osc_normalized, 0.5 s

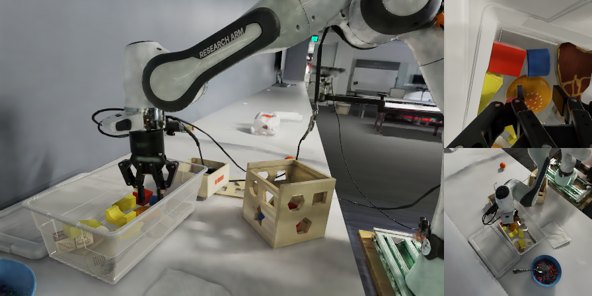R 663 74 43, -8 2 -100, -99 -14 8, 42. Camera 365 607 357, 23 -93 -29, -96 -26 8

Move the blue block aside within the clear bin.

[0.000, 0.001, 0.000, 0.000, 0.005, -0.001, 0.03]
